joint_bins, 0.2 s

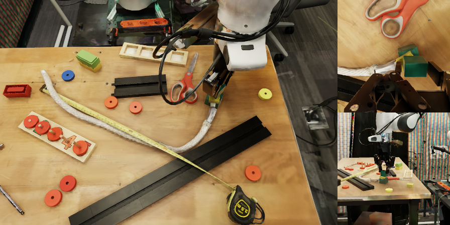R joints 16 22 9 -108 -4 129 -19, 576 261 70, 0 -1 -100, -72 69 -1, 43. Camera 892 125 541, -46 1 -89, 3 100 -1

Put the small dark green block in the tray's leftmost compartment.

128 128 128 128 128 128 128 9
